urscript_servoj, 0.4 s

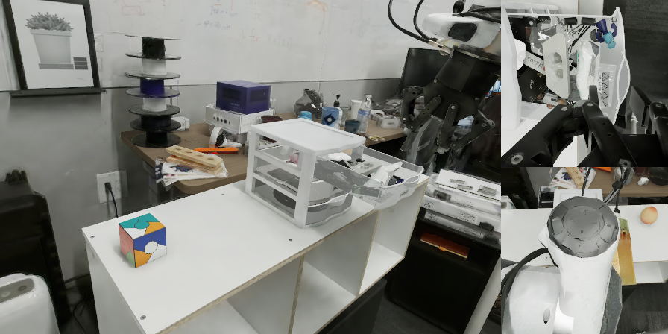R joints -10 -16 8 -150 7 148 -102, 481 -15 204, 25 2 -97, -96 -6 -26, 38. Camera 267 532 366, 71 -59 -39, -61 -79 7
servoj([-0.1752, -0.2773, 0.1423, -2.6094, 0.1257, 2.5909, -1.7762])
rq_move(146)

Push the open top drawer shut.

servoj([-0.0568, -0.3105, 0.0540, -2.9136, 0.2468, 2.9839, -1.8905])
